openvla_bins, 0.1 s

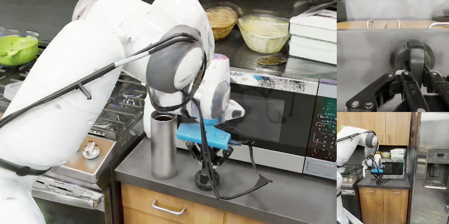R 113 164 1228, 0 88 48, -91 -20 37, 19. Camera 780, 0 -88 -47

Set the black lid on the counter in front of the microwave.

128 128 128 128 128 128 0
